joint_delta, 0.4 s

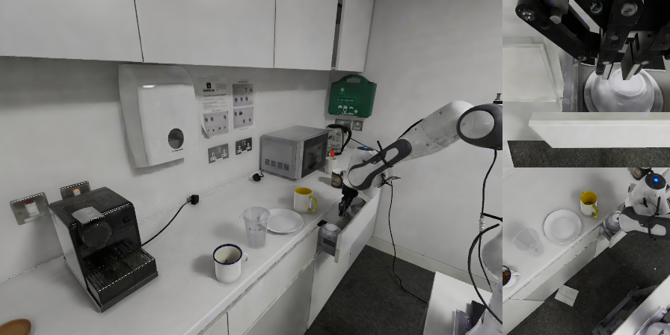R joints -48 20 21 -122 -6 150 -23, 549 -276 -11, 17 -2 -99, -1 -100 1, 18. Camera 228 773 601, 61 -71 -35, -76 -65 0

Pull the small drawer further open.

R505597464571480502477501
